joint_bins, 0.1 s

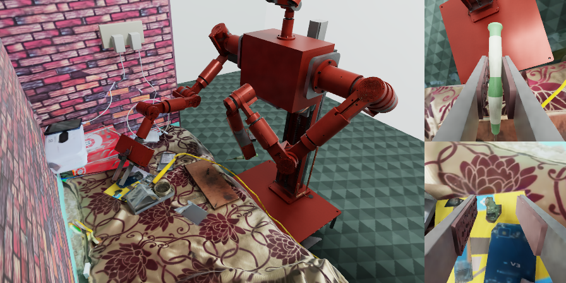R joints 145 -95 -101 -45 11 55 -7, 673 -162 55, 68 21 -71, 30 -95 0, 38. L joints -120 -112 146 -100 -52 130 106, 205 70 123, -41 -9 -91, 28 93 -22, 12. Camera 819 717 793, -46 -68 -56, -83 56 0

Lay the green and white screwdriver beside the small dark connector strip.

128 128 128 128 128 128 128 104 127 129 131 135 133 113 112 0
